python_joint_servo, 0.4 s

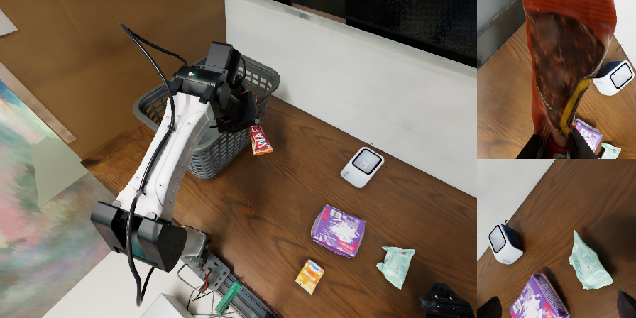R joints 2 30 29 -30 1 47, 244 -243 210, 86 1 -51, -35 -71 -61, 75. L joints 20 75 89 -70 21 -31, 309 302 321, 61 -14 -78, 53 -66 53, 18. Camera -30 69 755, 44 36 -83, 63 -78 0
right.servo_j([0.027, 0.519, 0.513, -0.527, 0.016, 0.823])
right.gripper.move(0.075)
left.servo_j([0.353, 1.315, 1.545, -1.214, 0.361, -0.549])
left.gripper.move(0.018)

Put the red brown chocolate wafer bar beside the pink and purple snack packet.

left.servo_j([0.245, 1.285, 1.363, -1.067, 0.433, -0.614])
left.gripper.move(0.016)
